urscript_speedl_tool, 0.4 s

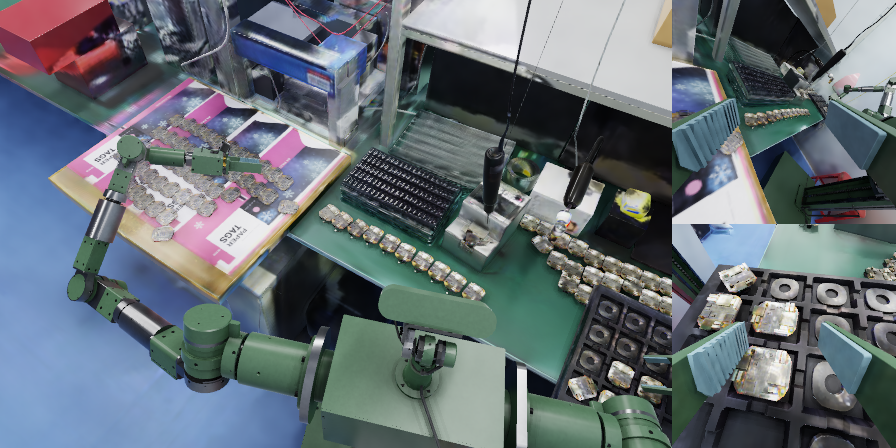R 700 1041 352, -64 70 31, 38 -6 92, 64. L -209 871 828, 96 25 10, 24 -60 -77, 80. Camera 1119, 0 80 59, 100 0 0

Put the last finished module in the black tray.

speedl(in_tool([0.137, 0.182, 0.144, -0.52, -0.03, 0.07]), a=5) # right
rq_move(67) # right
speedl(in_tool([0.000, 0.000, 0.000, 0.00, 0.00, 0.00]), a=5) # left
rq_move(17) # left
